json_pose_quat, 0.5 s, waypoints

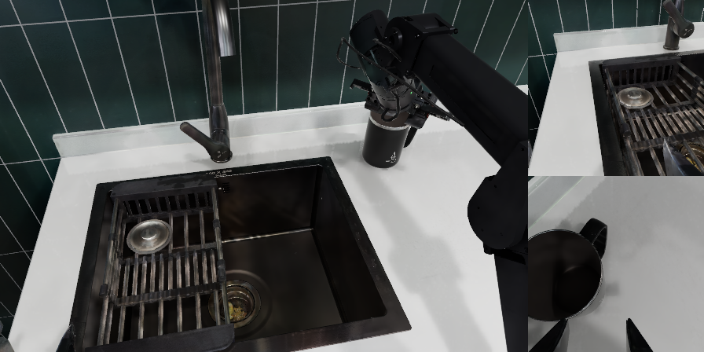R 523 -340 155, 41 -52 -75, -78 -62 0, 37. L 246 263 90, 98 -19 -10, -19 -98 -2, 88. Camera -23 23 559, 72 -13 -68, -18 -98 0
{"right": {"position": [0.523, -0.340, 0.155], "rotation": [0.155, 0.843, -0.406, 0.317], "gripper": 0.037}, "left": {"position": [0.246, 0.263, 0.090], "rotation": [0.057, 0.737, -0.079, 0.668], "gripper": 0.088}}

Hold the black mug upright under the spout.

{"right": {"position": [0.528, -0.341, 0.152], "rotation": [0.155, 0.850, -0.406, 0.298]}}
